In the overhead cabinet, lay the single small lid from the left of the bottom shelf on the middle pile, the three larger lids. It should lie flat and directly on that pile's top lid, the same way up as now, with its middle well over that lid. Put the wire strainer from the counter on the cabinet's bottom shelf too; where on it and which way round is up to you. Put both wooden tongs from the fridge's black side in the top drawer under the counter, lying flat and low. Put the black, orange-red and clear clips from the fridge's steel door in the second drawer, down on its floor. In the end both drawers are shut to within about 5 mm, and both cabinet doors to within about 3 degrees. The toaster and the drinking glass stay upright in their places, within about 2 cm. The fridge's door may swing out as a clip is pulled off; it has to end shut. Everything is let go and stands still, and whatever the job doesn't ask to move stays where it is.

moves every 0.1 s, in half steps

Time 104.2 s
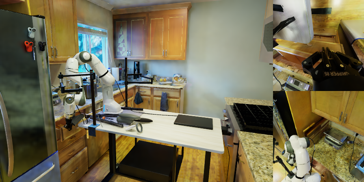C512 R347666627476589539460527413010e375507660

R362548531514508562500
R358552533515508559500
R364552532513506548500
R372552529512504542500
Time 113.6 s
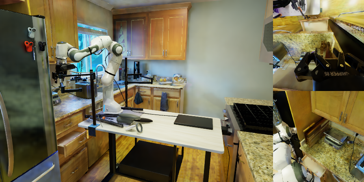C512 R334555629474594521459509409065e449482684

R568342442506478529500
R568352428507478534500
R567358419509478537500
R555366405513480541500
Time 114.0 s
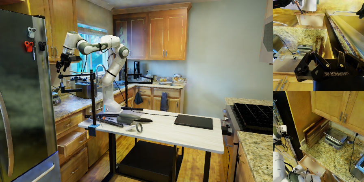C512 R344532616455588516470502405065e461486687

R540368398516482544500
R521376386519484550500
R506380376518488552500
R487386365519490554500
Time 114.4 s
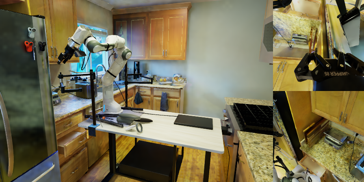C512 R352516601435575515480503402065e467489684

R474390354517490555500
R460396344517490558500
R452402337514490557500
R446408336513492555500
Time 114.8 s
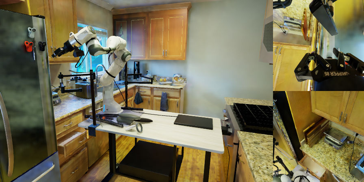C512 R351501579415551516486507401065e466492671

R444414340513492555500
R445422360511496549500
R449430379511498545500
R457440404510500539500
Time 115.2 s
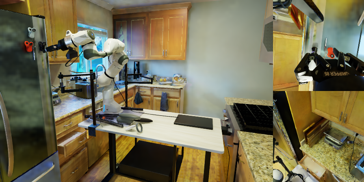C512 R346492558405529513489510401065e462497654

R464446419507500534500
R470454436505500527500
R475460447505500523500
R478468464503500517500
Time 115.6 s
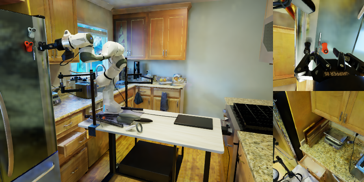C512 R343487548402516513489512401065e460504644

R479474478503500512500
R480478486501502509500
R480480491500502507500
R480482491
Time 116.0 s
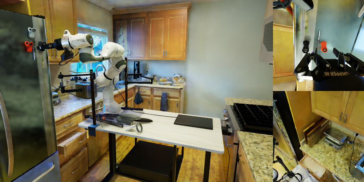C512 R343486546402513513488512401065e459505642

R480484491
R482488494
R488492496
R496496498
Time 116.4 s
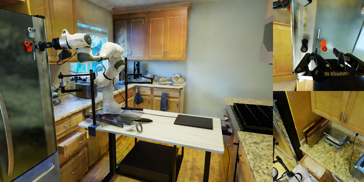C512 R340484545402511514487513402065e457506641

hold
R504500500
R504502502
R502502503
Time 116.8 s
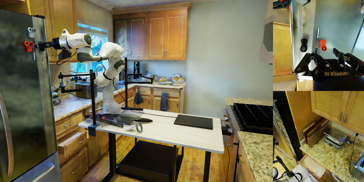C512 R340484545402511514488512401065e457506640

R502502503
R502502503
R502502503
R502502503
R502502503
R502502503
R502502503
R502502503
R499502503
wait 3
R473504505
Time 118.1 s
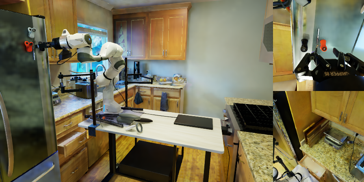C512 R341484545402511514487512402065e457506640

R447508509
R425508511
R409508509
R415506503
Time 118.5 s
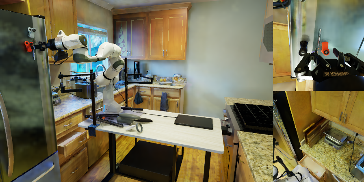C512 R331486548402511516485513402065e454506639

R427504500
R445506494499494498500
R459506490499494498500
R474508488499494498500
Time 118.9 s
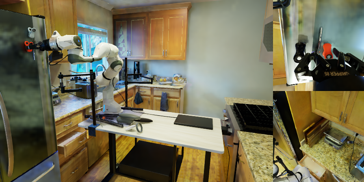C512 R323486550402510516485512402065e451506638

R484506486499494498500
R491506485498494497500
R493506485498494497500
R493504485498494497460
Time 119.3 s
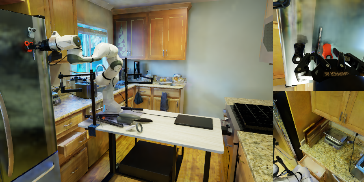C512 R323486549402510516485512402065e450506637

R493504488498494497460
R493504493498496497460
R492502498499498498460
R491502501501500497460
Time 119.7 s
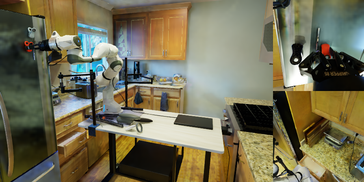C512 R323486547402511513488512401033e450506637

R492500502501500497466
R492500502501500497468
R492500502501500497468
R492500502502500499468
R492500502
R492500502
R492500502
R492500502
R492500502
R492500502
R492500502
R492500502
R492500502
R492500502
R492500502
R492500502
R513498502
R534496498
R569498505500500496490
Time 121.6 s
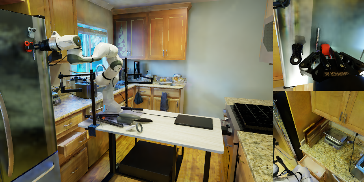C512 R323486547402511513488511401032e451506638

R602498513499502494490
R625516562494504483490
R631536610489506474490
R613558654485506464490
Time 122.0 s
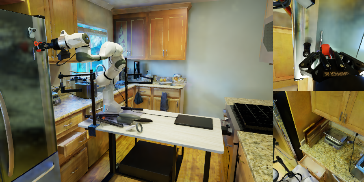C512 R338487553402518513488508401032e460503646

R596576678484506458490
R577590687482506455490
R569598688482508455490
R553606686481510453490
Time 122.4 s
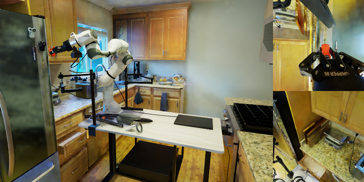C512 R349497578409539513486500401032e472497668

R541608686481514453490
R513612682482518452490
R493610680485522453490
R465612669486526455490
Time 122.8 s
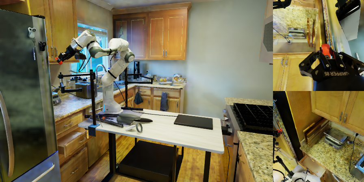C512 R350512599421560514478495402032e474494683

R448612656488528453490
R429614640488530453490
R416614622489532451490
R403620606490532450490
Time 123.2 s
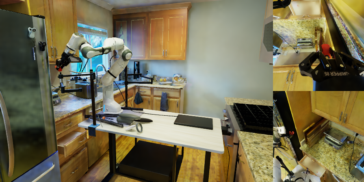C512 R339528620439577520462494408032e470490685

R398626593490532450490
R409640577491530451490
R418648562491528454490
R441658538492524460490
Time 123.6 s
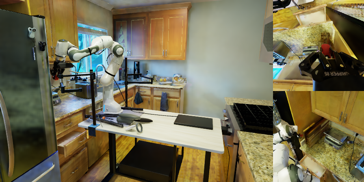C512 R322552636466591525446502416032e448482680

R460666522491524466490
R489674505495520473490
R510680496497516480490
R531682490502512487490
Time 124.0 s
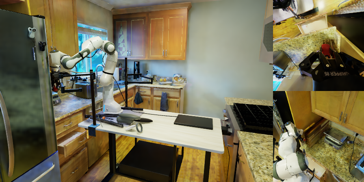C512 R319579637483596522439507421032e429479680

R548680487505508492490
R559678482507506496490
R566676481507504500490
R567676480506504501490
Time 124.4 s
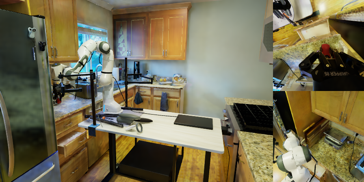C512 R326605633486596524437510423032e415480681

R566680481506504501490
R562684483
R557688482502506499490
R550690486502506499490
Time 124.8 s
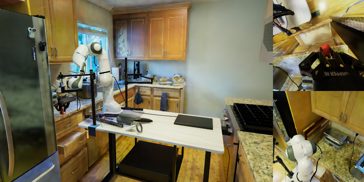C512 R335631631485596525435510425032e394486683

R541690491503506498490
R522688501506508501490
R504684510508508505490
R485682521511510510490
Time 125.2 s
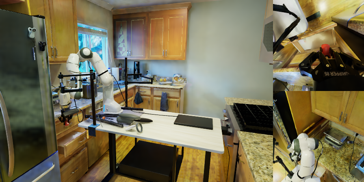C512 R340657632487595527432511428032e373501679

R474682530513510510490
R466666537519508512490
R463650539524506513490
R459632548532502513490
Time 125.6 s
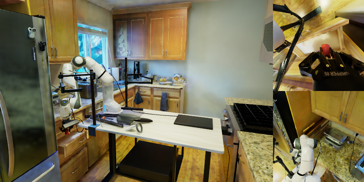C512 R339679636487594533428514432032e361517673

R455618556539500514490
R461604566537490510490
R468594574534482505490
R480578578525476499490
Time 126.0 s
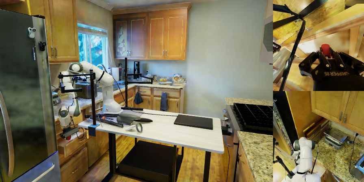C512 R336697646486587547428524435032e355534665

R485564579520472495490
R488552580515468491490
R492544578512464488490
R495538569509464488490e494524499
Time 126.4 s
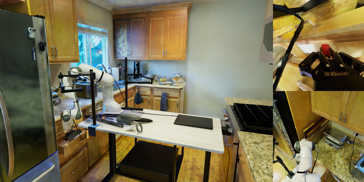C512 R337706655485585551436531429032e353541665

R498534565506466487490
R499526555504470488490
R497518549505474490490
R493508535503480493490
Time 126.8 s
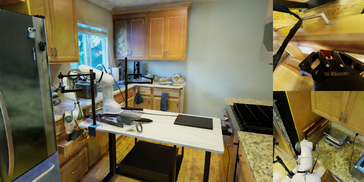C512 R339712664486585550448537423032e352545666

R489498523503484498490
R486492516503488501490
R484490512503490501490
R486490511503490501516
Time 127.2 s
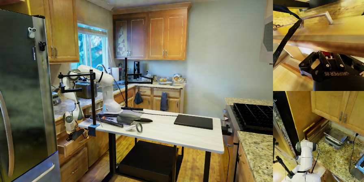C512 R339713665486586550450537422032e352546667

R486490511504490502516
R486490511504492502516
R488490507504494502509
R493490504
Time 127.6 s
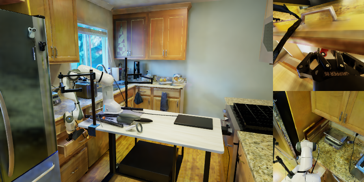C512 R338713666484585550453538420048e352546667

R496490500
R497490499
R497492499
R501494502
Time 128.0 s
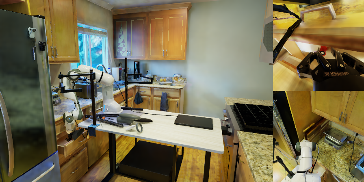C512 R337712665483585550454538420048e352545666

R503496505
R506496506
R506498506
R505498504
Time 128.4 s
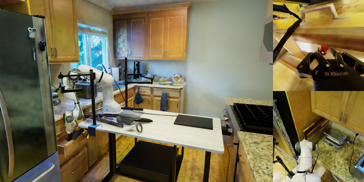C512 R337712666482584551454538420048e352545666

hold
hold
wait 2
R496488482499510506500
R491478466497516511500
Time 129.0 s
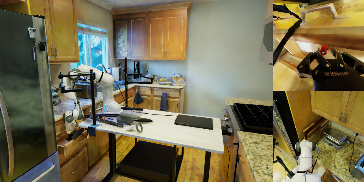C512 R337712666482584551453538420048e352545666

R483460438496526517500
R479446417496532521500
R479434405495534522500
R479430400493532523500
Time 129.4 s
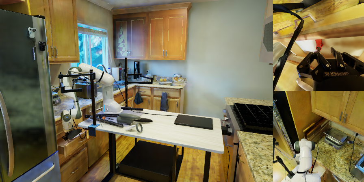C512 R335704655482584551437530428048e354539664

R487416398485528518500
R494404398476526515500
R514384412467516504500
R531370425462506495500
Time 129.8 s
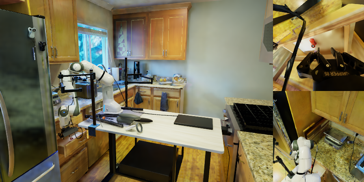C512 R333692641480587546428519433048e358531662

R543348441467498492500e565352552
R548330452474496492500e585344551
R530314472484492493500
R510302487491492496500
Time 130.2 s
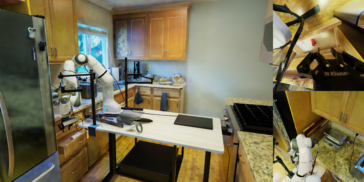C512 R338671632482593534428511431048e366511669

R487300506493492497518
R471300522497492499518
R460304534498492501514
R455306534500492500505
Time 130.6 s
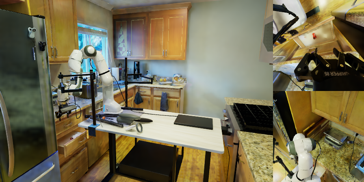C512 R333640633483594531430510429066e387491678

R453308534500494500500
R452308532498494501500
R451308528499492503500
R452308525498492504500
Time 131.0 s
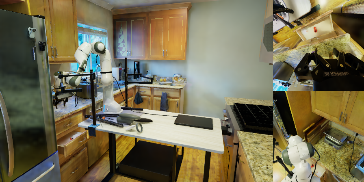C512 R326614639483593531430511429065e408481682

R458306516499490506500
R462302507500490507500
R469298496499488510500
R479298485500488512500
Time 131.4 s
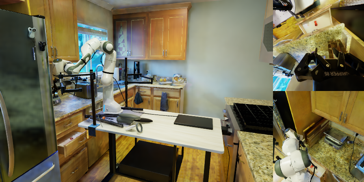C512 R322587643478592533432509428065e428479683

R494298471499486514500
R506300461501486516500
R522304451501484521500
R532306445502484522500
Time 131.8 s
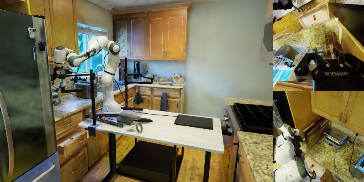C512 R323559640467588534434504425065e443480685

R546312437504482526500
R553318430505482527500
R563324424506480529500e577526500
R567328419510480531500e571528494
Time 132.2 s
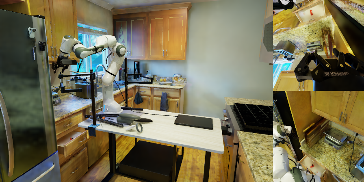C512 R333534631452581533439496421065e456483688

R569332413512480535500
R571334409513480537500
R563336400514480538500
R556336393514480538500
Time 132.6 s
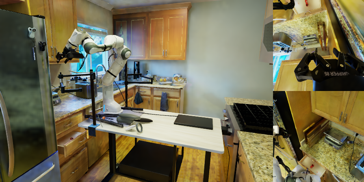C512 R344515621437570533447491416065e465488687

R543340379515480540500
R533342370513480541500
R515346357513478541500
R505352347513478541500
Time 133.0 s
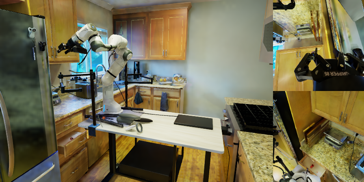C512 R353492603418548530460488409065e468490681

R488360336512476539500e450496407
R475366325511476538500e439498397
R457376322510474536500
R445382323510472536500
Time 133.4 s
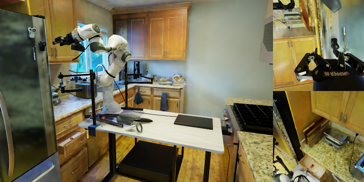C512 R353478580407526526471490405065e465493668

R443396342508474528500
R446406362506476525500
R458414390503478520500
R467418408502480515500
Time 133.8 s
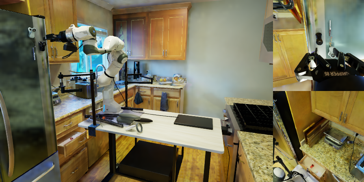C512 R346472563403513520479492403065e459495656

R477422428500484512500
R483426438502486511500
R492432456501488509500
R497438469500490507500
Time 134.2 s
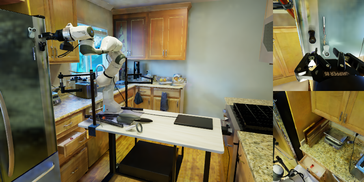C512 R343470555402509516484493402065e455496651

R501442478499492506500
R501444483498492504500
R499444484498492504500
R499444484498492504500
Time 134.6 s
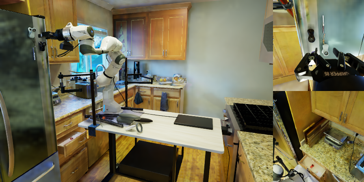C512 R343468554401507515485493401065e455497650

R499452487497492502500
R501466490497494502500
R502482492
R501494494
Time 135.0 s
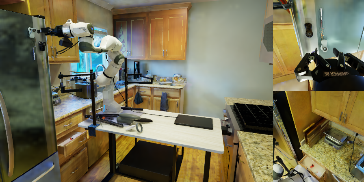C512 R343462553401505513487492401065e454497649

hold
R498504501
R498504501
R499504503
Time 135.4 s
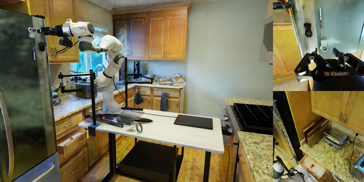C512 R343462553401506512488491401065e453496650

R501504502
R501504502
R503504501
R501504502
R501504502
R501504502
R501504502
R501504502
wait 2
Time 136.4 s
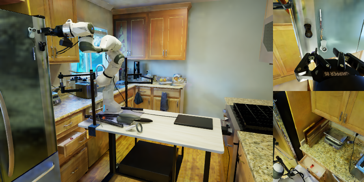C512 R343463553401506512488492401065e453496650

hold
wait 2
R474498504
R448500506
R425500508
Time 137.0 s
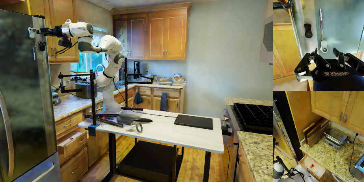C512 R340463553401506512487492401065e452496650

R411502508
R419502505
R430502501
R449504496
